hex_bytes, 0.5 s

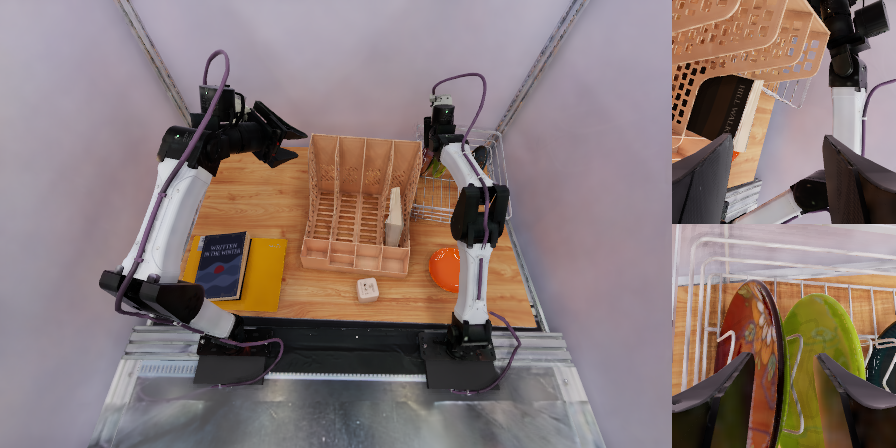R 348 693 759, 27 47 84, 95 -25 -17, 36. L -99 454 484, 56 50 66, 48 -84 24, 47. Camera 855, -1 86 51, 100 1 0

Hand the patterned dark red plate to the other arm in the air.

80B8077F77FC807808A26800800800800800800730
